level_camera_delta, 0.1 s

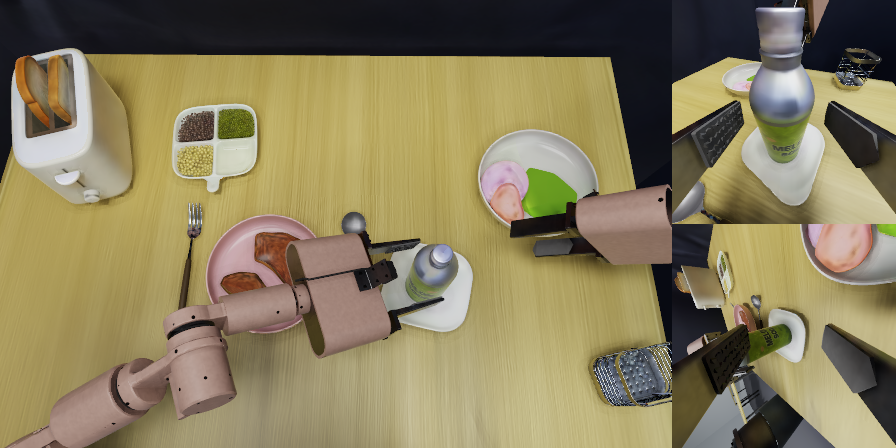R 261 675 227, -71 68 15, 67 73 -14, 70. L 96 676 178, 87 40 28, 30 1 -95, 82. Camera 802, -3 94 35, 100 4 0

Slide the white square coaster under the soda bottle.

R500500500500500500501 L461492503500500500501
